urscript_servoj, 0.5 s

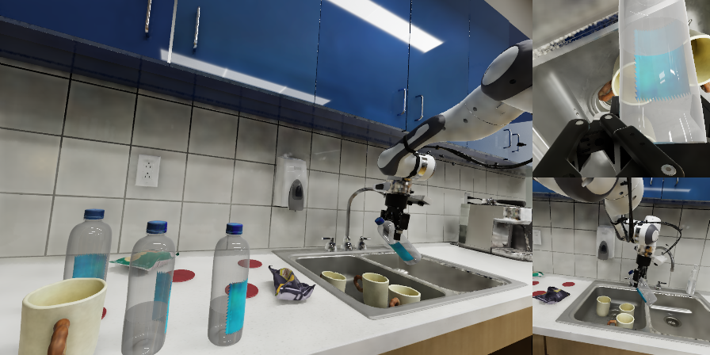R joints -57 37 32 -86 -14 117 -94, 602 -353 136, 3 11 -99, -93 37 1, 67. Camera 32 441 271, 91 -40 6, -40 -91 8
servoj([-0.9995, 0.6537, 0.5585, -1.5023, -0.2476, 2.0420, -1.6412])
rq_move(58)

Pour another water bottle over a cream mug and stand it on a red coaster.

servoj([-1.1074, 0.7200, 0.7411, -1.4911, 0.0632, 1.9894, -1.7631])
rq_move(174)
